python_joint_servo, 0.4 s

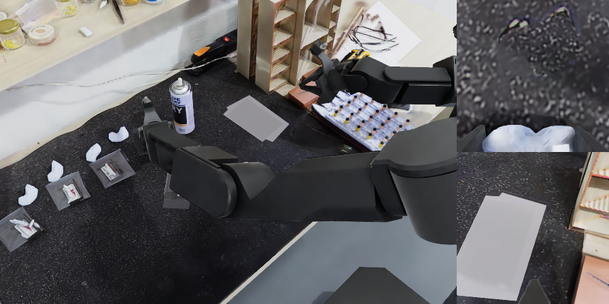R joints -23 32 51 -108 -33 -38 43, 465 -141 128, 79 20 -58, 24 -97 0, 0. L joints 51 -11 -29 23 22 -24 -29, 669 190 15, 58 -29 -76, -45 -89 0, 55. Camera -66 626 920, 48 -45 -75, -69 -72 0
right.servo_j([-0.399, 0.558, 0.890, -1.879, -0.580, -0.655, 0.745])
right.gripper.move(0.000)
left.servo_j([0.888, -0.200, -0.510, 0.407, 0.390, -0.425, -0.504])
left.gripper.move(0.055)

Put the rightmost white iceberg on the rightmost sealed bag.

left.servo_j([0.812, -0.271, -0.445, 0.687, 0.449, -0.354, -0.708])
left.gripper.move(0.050)
